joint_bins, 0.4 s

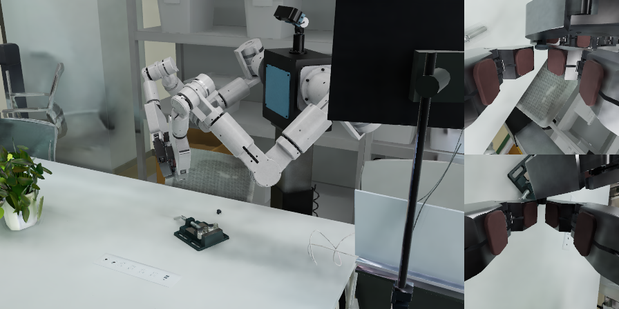R joints 154 -98 60 73 64 -96 81, 535 47 175, 0 71 -71, 45 63 63, 19. L joints -138 -90 116 -93 -66 107 -57, 498 42 191, -13 -67 -73, -1 -74 67, 18. Camera 903 1738 885, -32 -88 -34, -94 34 0

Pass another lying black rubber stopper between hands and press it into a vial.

127 128 128 130 127 128 128 58 128 128 128 128 128 128 128 44
